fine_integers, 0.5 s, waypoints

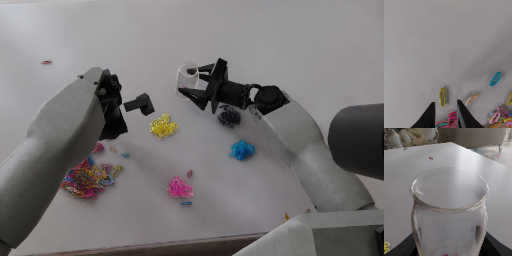R 599 77 57, 42 89 -18, 91 -42 0, 54. L 477 265 33, -3 -1 -100, -95 -30 4, 21. Camera 98 165 938, 39 -10 -92, -7 -99 7
59866,7693,5697,-16873,-10732,-14016,5388,47684,26532,3349,25094,-18441,-364,2107

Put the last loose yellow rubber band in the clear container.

59876,7675,5699,-16876,-10723,-14023,4976,48402,26741,3718,25210,-18692,-18,2200
